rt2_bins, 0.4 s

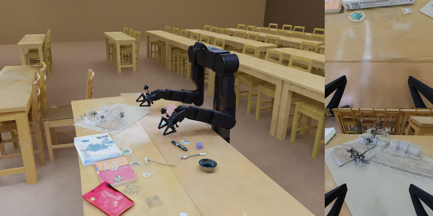R 449 -235 97, 95 -2 -32, -2 -100 1, 99. L 437 222 66, 76 -2 -65, -5 -100 -2, 99. Camera 997 1745 804, -32 -88 -34, -94 35 0

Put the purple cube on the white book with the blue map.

0 128 128 128 128 128 128 3 104 151 129 128 128 123 34
